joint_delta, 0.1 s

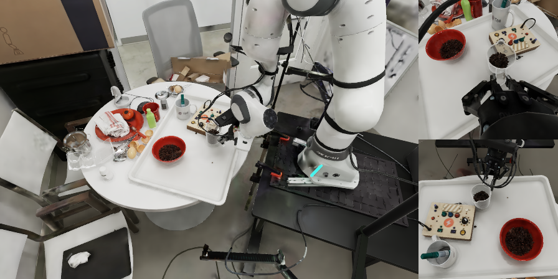R joints -7 27 4 -150 -156 144 -3, 406 -48 92, 56 -25 -79, -43 -90 -1, 27. Camera 217 620 879, 23 -61 -75, -93 -36 0

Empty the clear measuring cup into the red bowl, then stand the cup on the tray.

R506424489501538570442473
